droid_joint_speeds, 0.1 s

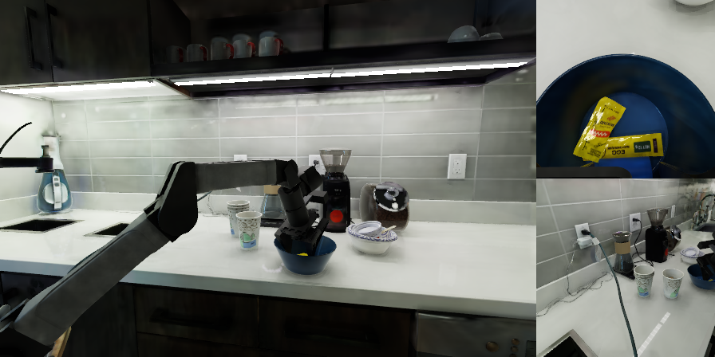R joints 2 144 146 -65 -6 -13, 549 27 42, 44 12 -89, 28 -96 1, 70. Camera 176 -414 315, 52 85 -11, 85 -53 -1

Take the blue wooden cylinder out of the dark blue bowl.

[0.00, 0.03, 0.02, -0.02, 0.00, 0.00, 0.06]
